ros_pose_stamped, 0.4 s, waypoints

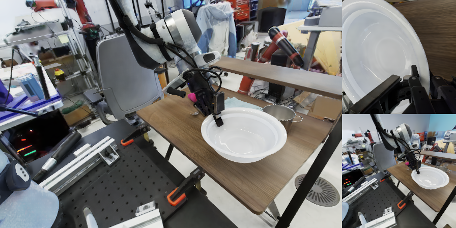R 515 -34 88, -3 -56 -82, 3 82 -57, 12. Camera 182 -333 427, 42 72 -55, 81 -57 -14
pose: {position: {x: 0.5149, y: -0.0336, z: 0.0882}, orientation: {x: -0.020, y: -0.955, z: 0.296, w: 0.011}}
gripper: {position: 0.0117}

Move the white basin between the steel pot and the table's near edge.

pose: {position: {x: 0.5162, y: -0.0449, z: 0.0617}, orientation: {x: 0.001, y: -0.958, z: 0.285, w: 0.002}}
gripper: {position: 0.0000}
